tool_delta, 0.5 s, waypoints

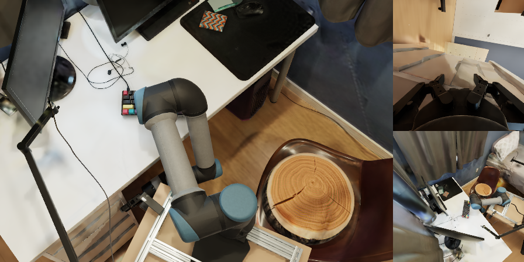R -299 1843 422, -82 15 -55, -2 -97 -25, 78. Camera 1603, 0 92 39, 100 0 0

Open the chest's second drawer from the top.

R503542483495501523500
